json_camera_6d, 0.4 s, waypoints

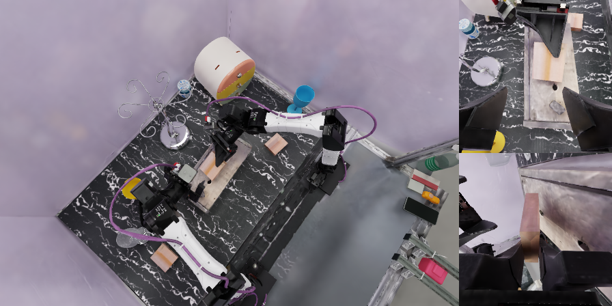R -42 36 879, -65 70 29, 38 -4 92, 21. L -130 75 805, 48 -61 63, 82 57 -8, 90. Camera 1056, 1 -28 -96
{"right": {"position": [-0.042, 0.036, 0.879], "rotation": [-0.661, -0.709, 0.244, 0.381, -0.036, 0.924], "gripper": 0.021}, "left": {"position": [-0.130, 0.075, 0.805], "rotation": [0.308, -0.555, -0.773, 0.819, 0.568, -0.081], "gripper": 0.090}}

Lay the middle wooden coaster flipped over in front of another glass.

{"right": {"position": [-0.038, 0.031, 0.843], "rotation": [-0.704, -0.685, 0.184, 0.256, -0.004, 0.967], "gripper": 0.000}, "left": {"position": [-0.102, 0.081, 0.805], "rotation": [0.330, -0.580, -0.745, 0.739, 0.649, -0.178], "gripper": 0.091}}
